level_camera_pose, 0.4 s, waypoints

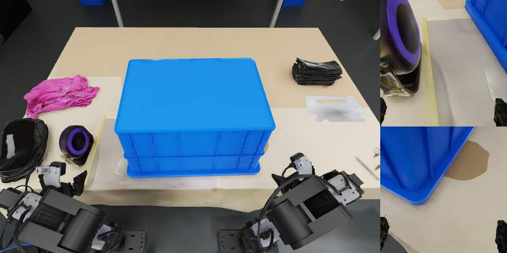R 356 735 306, -37 60 71, 88 -3 48, 93. L -427 727 298, 15 44 89, 99 0 -17, 93. Camera 849, 0 82 57, 100 -1 0
R589684327463560571588497548093 L393682324515544589599500483093

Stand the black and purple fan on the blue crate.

R590673323473568568593500536094 L377673328507534594600499492094
